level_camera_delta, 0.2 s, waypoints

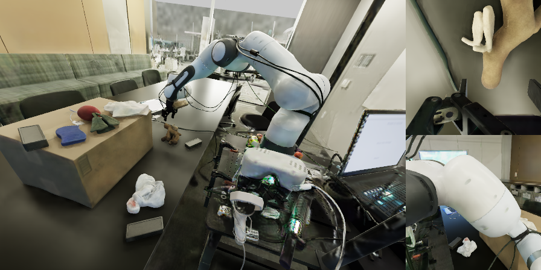R -189 515 1015, -11 99 8, -56 1 -83, 75. Camera 627, 8 52 85, 99 -15 0

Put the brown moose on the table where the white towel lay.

R497510501500505501501
